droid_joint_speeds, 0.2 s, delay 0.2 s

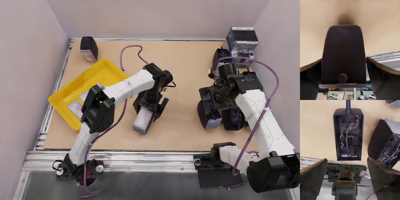R joints 2 63 60 -68 -1 -4, 189 -294 155, 29 3 -96, 12 -99 1, 84. L joints -52 130 115 -82 3 -23, 217 -4 76, -12 8 -99, -48 -88 -1, 79. Camera -117 -5 842, 47 -2 -88, -6 -100 -1

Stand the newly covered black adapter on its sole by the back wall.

[0.01, 0.15, -0.17, 0.41, 0.03, 0.04, 0.07, 0.01, 0.01, -0.01, 0.00, 0.03, 0.02, 0.54]
